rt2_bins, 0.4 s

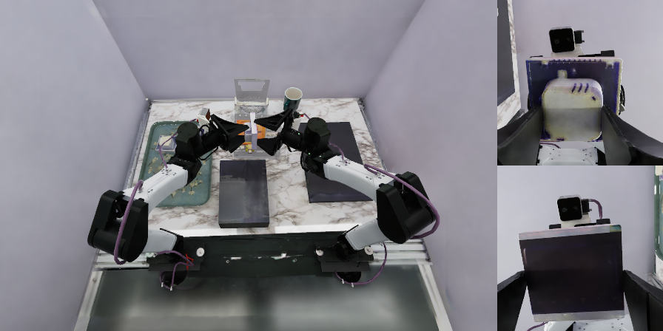R 341 6 281, 54 84 -3, -10 3 -99, 88. L 339 55 281, 60 -80 -1, 2 0 100, 51. Camera -111 45 851, 49 -1 -87, -1 -100 0

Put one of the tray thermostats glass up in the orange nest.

0 128 129 117 127 127 128 1 128 128 128 128 128 128 162
